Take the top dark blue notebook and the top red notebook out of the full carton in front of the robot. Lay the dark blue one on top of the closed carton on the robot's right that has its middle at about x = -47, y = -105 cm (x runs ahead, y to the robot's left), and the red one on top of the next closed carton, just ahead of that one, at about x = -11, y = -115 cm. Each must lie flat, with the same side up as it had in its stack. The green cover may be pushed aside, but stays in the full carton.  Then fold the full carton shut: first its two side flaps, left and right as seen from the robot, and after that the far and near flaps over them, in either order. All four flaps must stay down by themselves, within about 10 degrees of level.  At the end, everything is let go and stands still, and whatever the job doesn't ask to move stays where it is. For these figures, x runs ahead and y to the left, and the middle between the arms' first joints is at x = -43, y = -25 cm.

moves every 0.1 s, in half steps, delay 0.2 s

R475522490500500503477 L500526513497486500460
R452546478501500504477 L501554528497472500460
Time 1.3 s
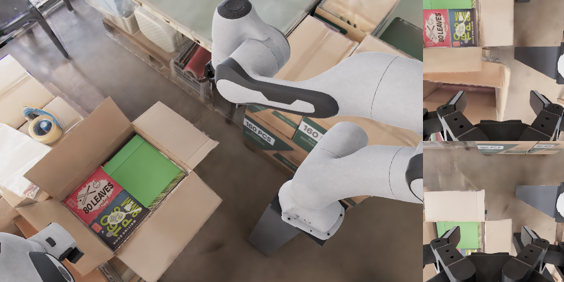C565 R508711382499600500577501436085e598626305 L413714261501600498577498436085e502626187

R423574466501500507480 L498586547494460500460
R413582464502500509489 L497596552493452501460
R409584465503498510500 L497598552493452501460
R411584463503498510500 L499598554493452501460
R409584462501500510500 L497596552493450501460
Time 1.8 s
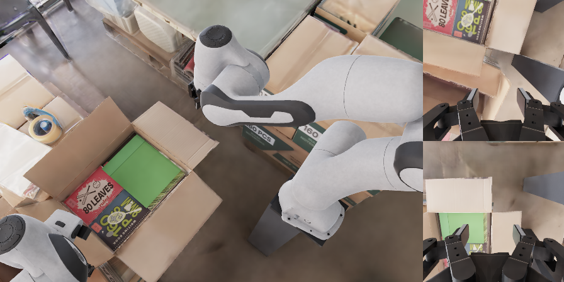C565 R492726374494600502577506436062e590623312 L413732270502600494594496466047e492622199

R409584462501500510500 L496596556493450501467
R408584460502500511500 L496596556493450501477
R411584458500500513500 L496598554493450501487
R416586454499498514500 L496598554493452501500
R416586454499498514500 L496598554493452501500
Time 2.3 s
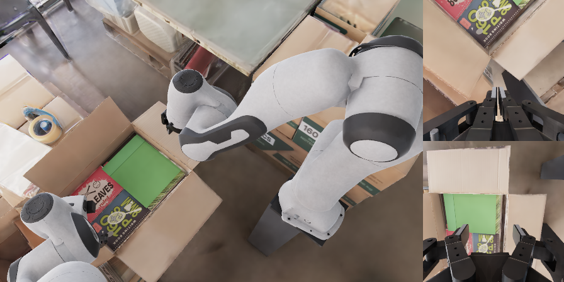C565 R469748364484599503576514437062e566620325 L413758284507599489599495514002e468621221

R417586450499498517500 L496596554493450501500
R420586447499496517500 L497598555493450501500
R423588444497496518500 L497604552493454501499
R424588442497496518500 L499612551493454501499
R425588443497496518500 L503620537494464500499
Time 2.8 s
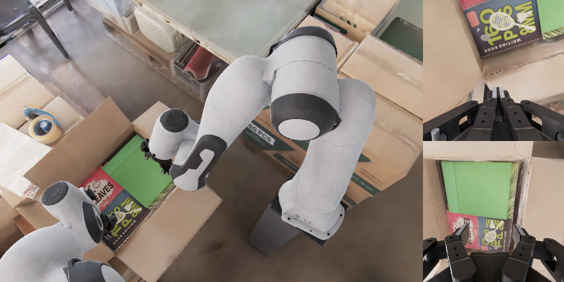C565 R448771350470595501576524439062e536629337 L414784297513598487581497558001e443633240

R426588445496496520500 L507624526496474501499
R429584448496498520500 L509620508498484501499
R431580451497498518500 L511614498
R446558459499498514500 L510584494
R460540471501498510500 L505562496
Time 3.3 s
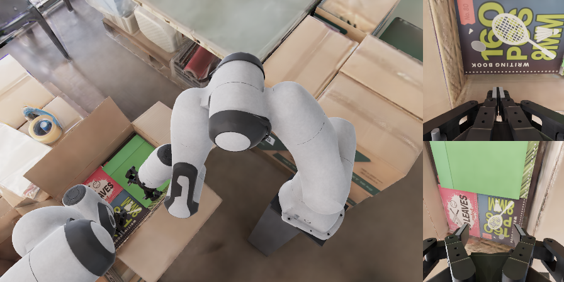C565 R430794335454589496573535441062e510650341 L416816303516598487564500577001e430655259

R481518493 L498524501
R493506501 L498506501
L497498500
hold
hold
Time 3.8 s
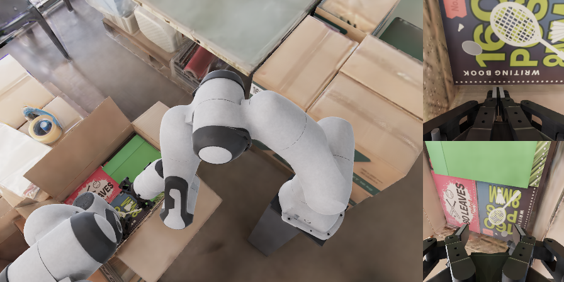C565 R423801330449586496571539442062e502661339 L417826303516598487564499577001e428664264

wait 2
L506506495
L514510488497500500499
L512516490
L506518498
L500518500
